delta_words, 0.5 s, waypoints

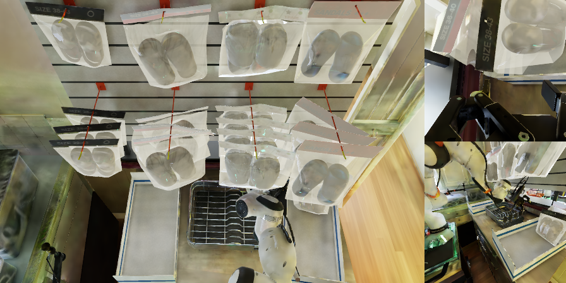R 331 1322 700, 64 55 54, 1 69 -72, 66. Camera 1504, 0 80 59, 100 0 0

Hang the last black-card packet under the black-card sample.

R right 18 up 8 away 3 tipnear 3 cw 2 tipleft 4 open 1
